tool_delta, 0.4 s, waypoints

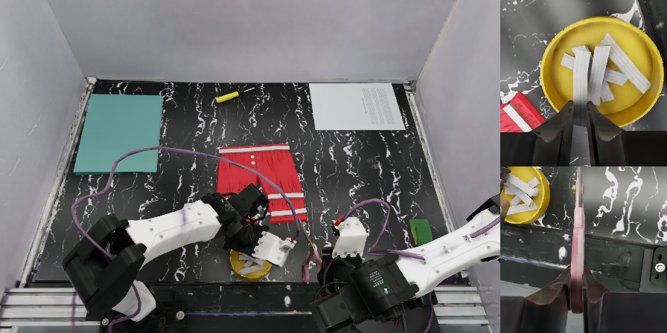R 174 785 215, -20 75 63, 98 15 13, 9. L 11 898 318, 42 91 -7, -44 14 -89, 12. Camera 945, 2 85 53, 100 -2 0

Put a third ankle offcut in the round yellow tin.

R523492493500501510491 L503496502501500501511
